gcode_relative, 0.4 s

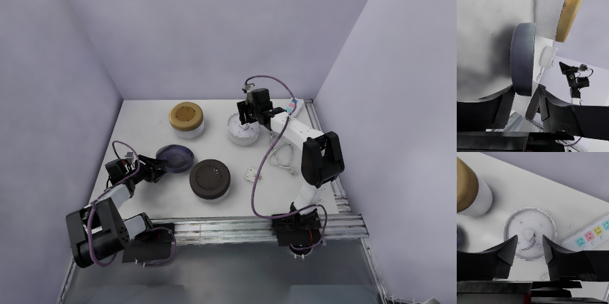R 471 -141 155, 76 26 -60, 33 -94 0, 59. L 266 246 85, 72 -55 -43, 35 -25 90, 52. Camera -135 6 857, 51 -5 -86, -8 -100 2

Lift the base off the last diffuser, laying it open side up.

T1 G91 G1 X0.1 Y0.0 Z-1.7 A-0.1 B0.2 C0.0 S57.6
T2 G91 G1 X-3.0 Y4.6 Z-14.5 A0.5 B0.9 C0.2 S78.9
